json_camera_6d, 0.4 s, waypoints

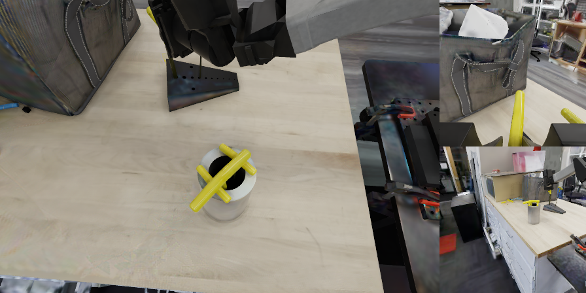R -99 -221 520, -59 -56 58, 78 -56 26, 25. Camera 574, 1 -46 -89
{"arm": {"position": [-0.099, -0.221, 0.520], "rotation": [-0.180, -0.612, -0.771, 0.783, -0.563, 0.264], "gripper": 0.025}}

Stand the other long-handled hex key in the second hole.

{"arm": {"position": [-0.057, -0.141, 0.455], "rotation": [-0.323, -0.492, -0.808, 0.328, -0.859, 0.393], "gripper": 0.030}}
